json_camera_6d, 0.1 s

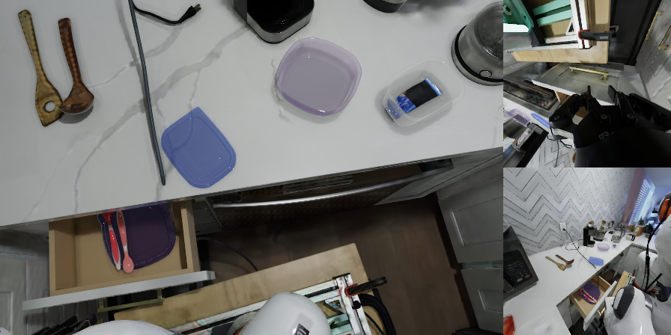R -335 304 755, 30 -13 95, -92 24 32, 44. Camera 763, 0 -27 -96
{"arm": {"position": [-0.335, 0.304, 0.755], "rotation": [0.265, 0.963, 0.049, -0.917, 0.235, 0.323], "gripper": 0.044}}

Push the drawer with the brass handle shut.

{"arm": {"position": [-0.348, 0.306, 0.795], "rotation": [0.267, 0.963, 0.030, -0.916, 0.245, 0.317], "gripper": 0.044}}
